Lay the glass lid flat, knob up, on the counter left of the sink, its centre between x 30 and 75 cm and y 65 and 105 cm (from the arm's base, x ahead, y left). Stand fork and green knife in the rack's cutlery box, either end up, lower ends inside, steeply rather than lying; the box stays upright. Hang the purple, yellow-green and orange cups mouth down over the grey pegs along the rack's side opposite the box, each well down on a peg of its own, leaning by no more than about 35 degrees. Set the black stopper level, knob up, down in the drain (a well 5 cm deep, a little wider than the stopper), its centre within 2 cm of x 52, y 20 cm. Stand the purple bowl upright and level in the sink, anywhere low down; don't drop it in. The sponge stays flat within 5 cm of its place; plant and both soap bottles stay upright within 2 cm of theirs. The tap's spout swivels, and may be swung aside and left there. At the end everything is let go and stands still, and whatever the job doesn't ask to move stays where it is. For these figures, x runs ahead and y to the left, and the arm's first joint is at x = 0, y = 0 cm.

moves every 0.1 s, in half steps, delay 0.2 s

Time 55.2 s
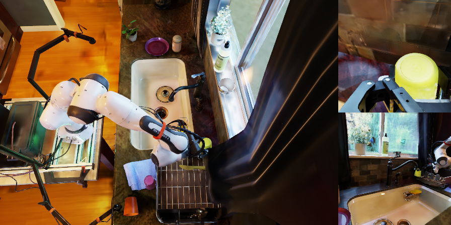C563 R556791350581543539541506409061e418693361

R504496502
hold
hold
hold
hold
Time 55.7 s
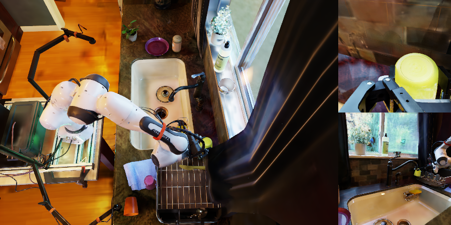C563 R556790350581542541542507410061e418693361

hold
hold
R497500499500500500514
R497500499500500500513
R497500499500500500513
R497500499500500500506
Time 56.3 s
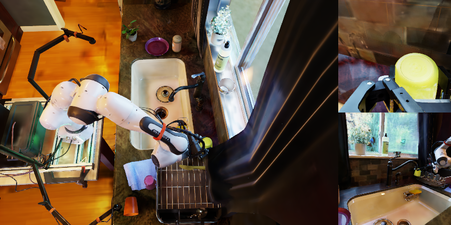C563 R556790350581541541542507410065e418693361

R494494497
R491488496
R479470491
R467452487
R453438479499502505500
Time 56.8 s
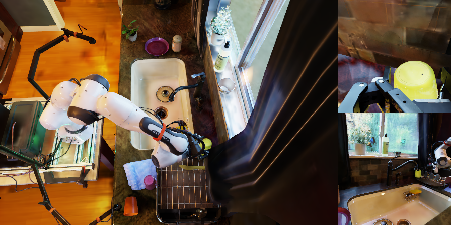C563 R556790350581541541542507410075e418693361

R438432473497506511500
R430442467494512522500
R427454459491518533500
R430470451489526541500
R433478449487530545500
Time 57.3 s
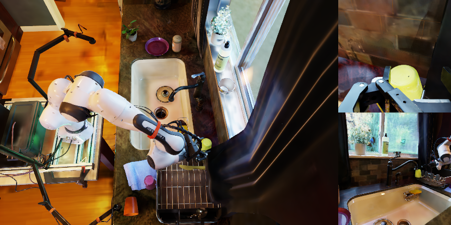C563 R552780343582544537539506408075e412688362

R439492450485532546500
R441502451485534546500
R446516451487534545500
R449524449487534545500
R453530451489534541500
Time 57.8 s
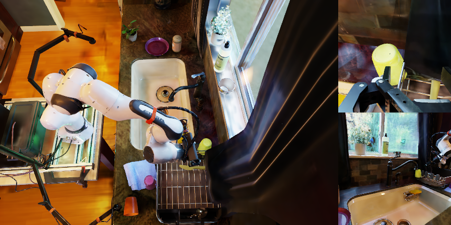C563 R543778332572567521522506403075e407682366

R461528458490530534500
R470526464491526528500
R481516476492520518500
R489514481493516516500
R491512484494514513500
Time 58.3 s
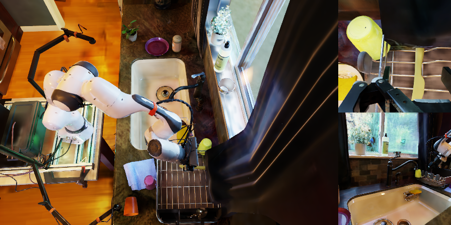C563 R535785323555584506504504400075e408682369

R492510486494512513500
R495508487495512512500
R496506489495510512500
R497504490495510512500
R499504491497510511500
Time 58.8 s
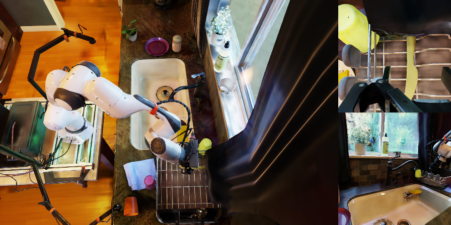C563 R532788320549587501498502400075e409683371

R503500494498508508500
R506496499499504505500
R507492500
R508490502
R508490502
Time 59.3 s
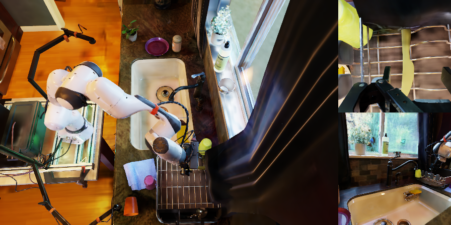C563 R531790318544590499495501400075e410684371

R509490504
R509492504
R506494503
hold
hold
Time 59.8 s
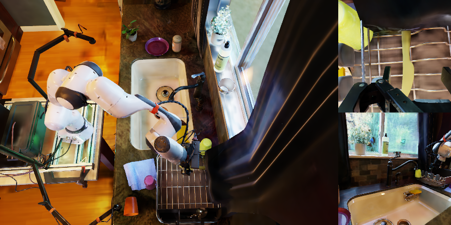C563 R532789319544590498494500400075e410684372

hold
hold
hold
hold
R504506500499500498460
R508510502500500496460
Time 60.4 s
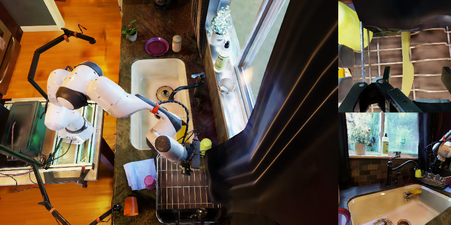C563 R532789318543590497494500400075e411684372

R520524502498500489460
R534536503499498482470
R549550501498496476480
R553558495497496474490
R542548489494498478500
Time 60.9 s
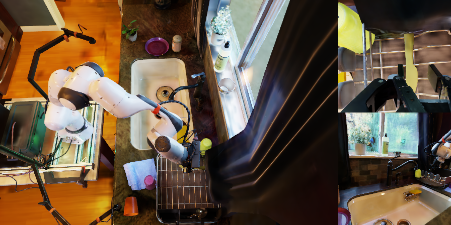C563 R535793321548588499494502400030e413686371

R536542486493498481500
R531534486494498482500
R525526488495500484500
R517524485496500489500
R510522485495500491500
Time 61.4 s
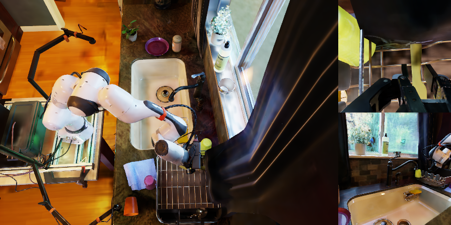C563 R541802321556583499496502400030e418692368

R505520485496500493500
R504514486496502493500
R502514487495502496500
R502514487495502496500
R500514488495502496500
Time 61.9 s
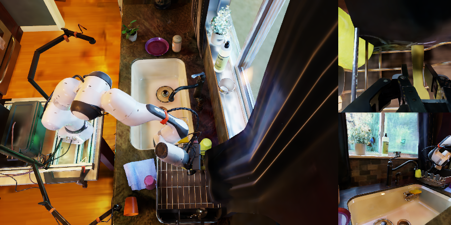C563 R542806321557582500497502400030e420694366

R500514488495502496500
R500512488494502494500
R500508488494502494500
R500504488494502494500
R499502487495502496500
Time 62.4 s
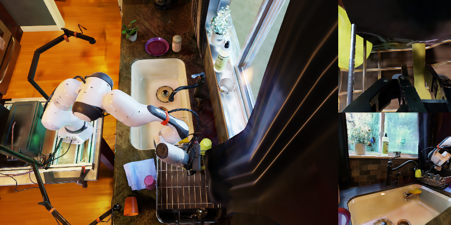C563 R542808321557582499496502400030e421695365

R499500487495502496500
R497500488495502496500
R498500489
R497502495
hold
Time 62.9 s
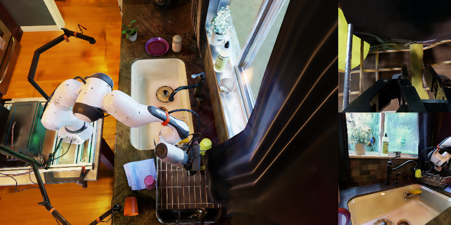C563 R543808320558582498496501400030e422696365

hold
hold
hold
hold
hold
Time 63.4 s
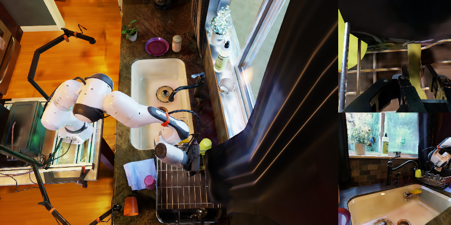C563 R543808319559581497495500400030e422696364

R498500501500500500470
R498500501500500500470
R498500501500500500473
R498500501500500500484
R498500501500500500485
R498500501500500500485
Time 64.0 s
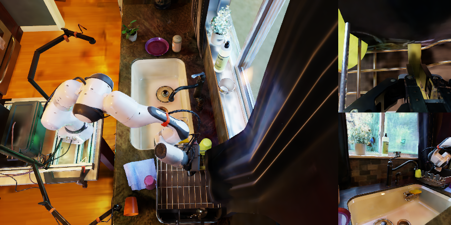C563 R543808319559581497495500400016e421696364

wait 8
R497490499
R496482500
R493460500
R490438499501498502490
R484418496502492508490
R476410498504486514490
R466410497504476523490
R457418493504470530490
R452424489502466536490
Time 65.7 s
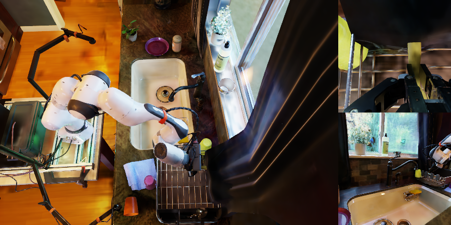C563 R542798317557582499501498400016e418692365

R455428482501466537490
R460430479498466536490
R463432475494466538490
R462436471492464537490
R464438466489464537490
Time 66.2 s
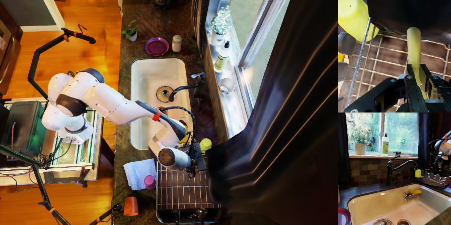C563 R533783315538592512528501404016e412686365

R463442457486462536490
R465448448484462537490
R468458440482462536490
R471464434479460535490
R469468428476460535490
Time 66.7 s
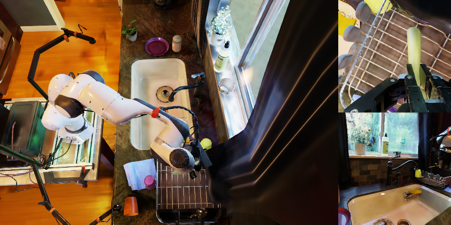C563 R526772311519597513548503412016e412687363

R470470425474460536490
R470472420472462535490
R471472418471462533490
R469476414470462531490
R468476412469462530490
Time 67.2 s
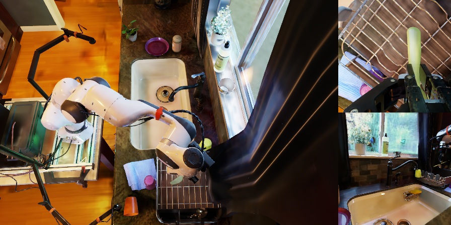C563 R519765300498600502571503430016e417693360

R465476412466462529490
R465474412466462529490
R462472415465464527490
R463470417464464526490
R468472417462462522490
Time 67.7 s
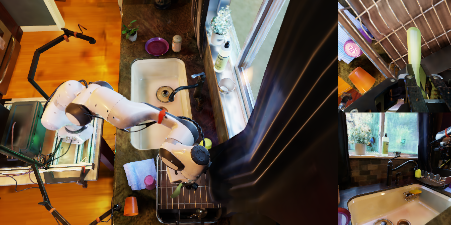C563 R514762287487598486585503448016e420696358

R471474418460462519490
R467478420461460516490
R463476424462460515490
R460478431463462512490
R461480442467466510490
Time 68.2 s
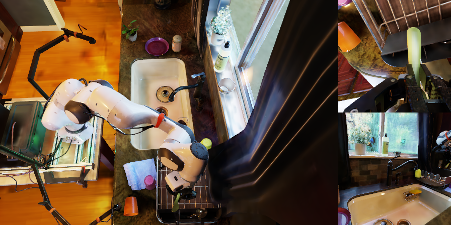C563 R510760271484591462595504470016e419695360

R466482453472472507490
R471484466478476506490
R477484472480480505490
R480482477481484504490
R483482480483486503490
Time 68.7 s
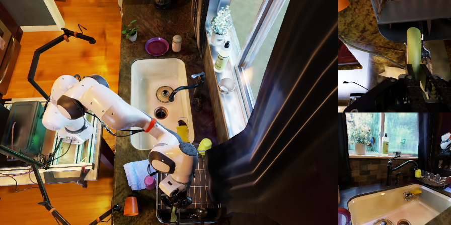C563 R506760259489583445599505487016e414689362

R487482482486488504490
R488480488488490503490
R489480485488490503490
R491478484486490504490
R489480485488492503490
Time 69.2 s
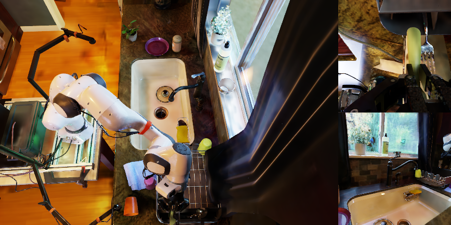C563 R504760256493580440600505494016e412687362

R491480489488494503490
R493480495489496502490
R494478497492498502490
R495478499492498502490
R496478498492498502490
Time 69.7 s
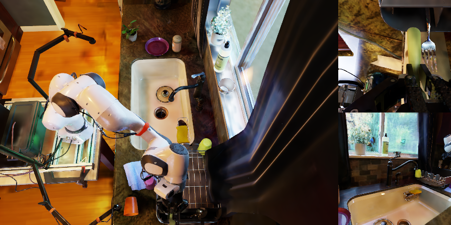C563 R503760254495578437600505498016e411686362

R496482498494500501490
R497488499
R497494499
hold
hold
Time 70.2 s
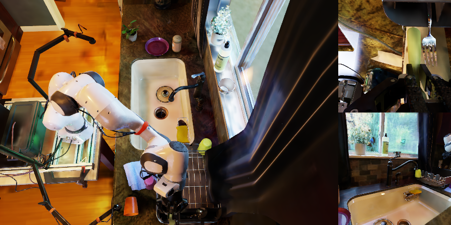C563 R503758254495576435600506499016e410686363

hold
hold
hold
hold
R503510501
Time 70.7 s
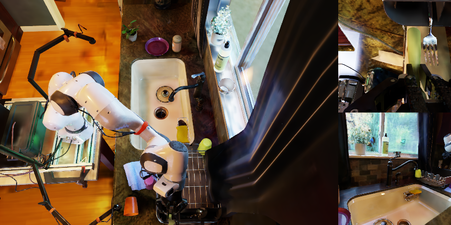C563 R503758254494576435600506498016e410685363

R503520501
R502542503
R505560504
R505574501
R508578498
R509578495
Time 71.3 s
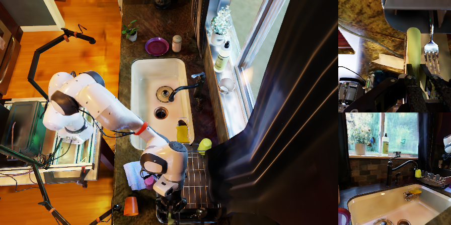C563 R502763255494576435600506498016e411686364

R508574493
R507552492
R506546490
R507540489
R506538490
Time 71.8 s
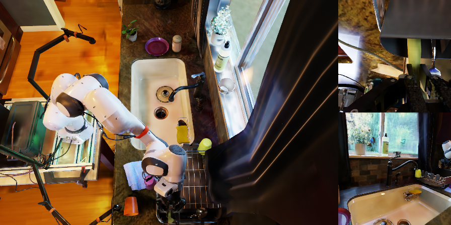C563 R502776256494576436600506498016e414689363

R506532490
R506528490
R507526489
R507524489
R506526490
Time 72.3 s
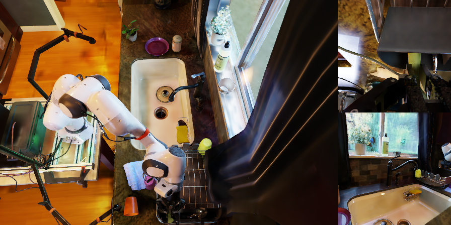C563 R502781256494576436600506498016e416690363

R505522488
R505522488
R506520490
R506516490
R506512490
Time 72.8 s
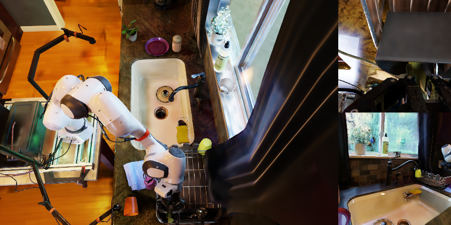C563 R502784256494576436600506498016e417691363

R506510490
R506508490
R506506490
R504504491
R505500493
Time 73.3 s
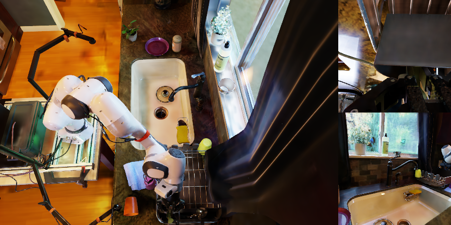C563 R502786256494576435600506498016e417692362

R506498494
R504496495
R502498496
hold
hold
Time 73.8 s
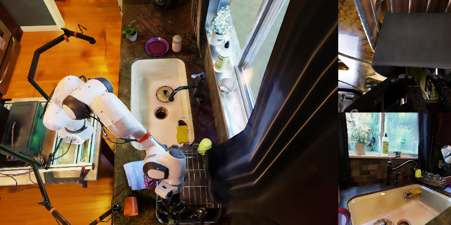C563 R503786255495576435600506498016e418693362

hold
hold
hold
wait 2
R501500502500498500521
R499500503500498500521
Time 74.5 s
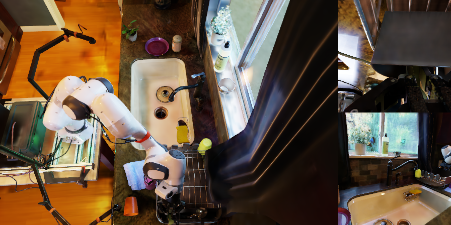C563 R503786255494576435600506498016e418693362

R499500503500498500521
R500500504500500500511
R500494507
R502488511
R500472521
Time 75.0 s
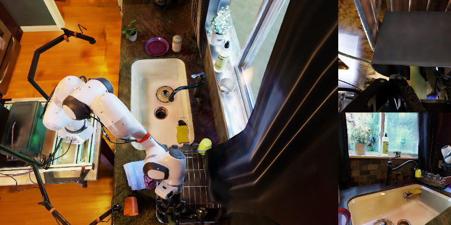C563 R503786255495575435600506498037e418693362

R499456531
R496436544
R489424557
R462434566502500503500
R434448573503496505500
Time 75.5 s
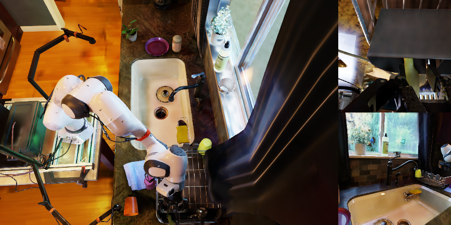C563 R506781257496575434600504499036e416691363

R405476571503496505500
R385494569505494504500
R381504567505494504500
R384510567505492501500
R388510570506490499500
